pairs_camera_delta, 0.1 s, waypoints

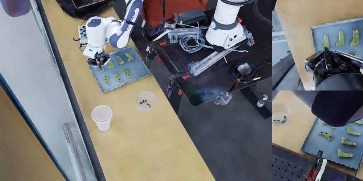R -208 -133 1566, -1 57 82, 95 -24 18, 3. Camera 1241, 0 -58 -82

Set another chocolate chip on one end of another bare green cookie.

position x=+2 y=+1 z=-1 rotation rx=-0.5 ry=+0.2 rz=-1.0 grip=-3
